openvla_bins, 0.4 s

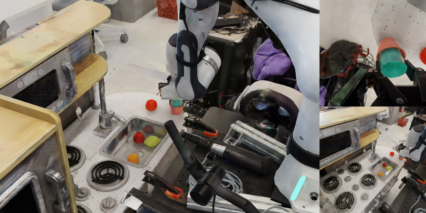R 66 -29 1447, 1 52 85, -100 0 1, 49. Camera 856, 0 -83 -57

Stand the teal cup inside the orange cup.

128 128 128 128 127 129 254
